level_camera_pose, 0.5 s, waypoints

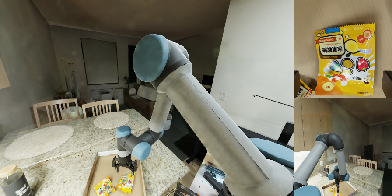R -114 607 445, -1 100 0, 99 1 -17, 85. Camera 694, 1 29 96, 100 -3 0
R471652361499600500599501483085

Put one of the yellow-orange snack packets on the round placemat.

R473669361499600499599500486085
